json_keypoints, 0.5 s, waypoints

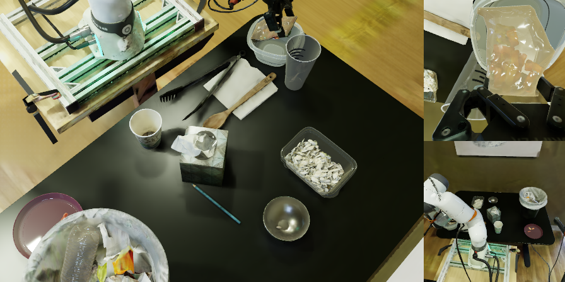R 307 394 141, 48 16 -86, -44 90 -7, 80. Camera 863 -366 1168, -35 30 -89, 64 77 0
{"arm": {"points": [249.8, 374.5, 245.1, 328.5, 349.6, 144.8, 285.0, 438.9, 137.9]}}

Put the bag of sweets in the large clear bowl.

{"arm": {"points": [253.3, 385.7, 223.6, 326.2, 381.9, 123.7, 299.7, 435.9, 120.5]}}
